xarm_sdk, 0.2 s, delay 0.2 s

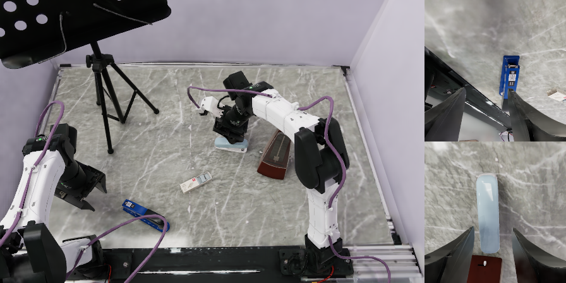R 386 -84 76, 14 38 -92, 98 -21 6, 47. L 157 303 110, 0 1 -100, 89 -45 0, 52. Camera -183 8 952, 53 -3 -85, -2 -100 2
right.set_servo_cartesian([385.9, -83.5, 76.3, 176.0, -23.4, 79.4])
right.set_gripper_position(453)
left.set_servo_cartesian([156.9, 302.7, 110.0, -179.9, -0.3, 63.0])
left.set_gripper_position(501)

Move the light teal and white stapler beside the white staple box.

right.set_servo_cartesian([382.1, -85.8, 43.7, 179.6, -20.4, 78.1])
right.set_gripper_position(424)
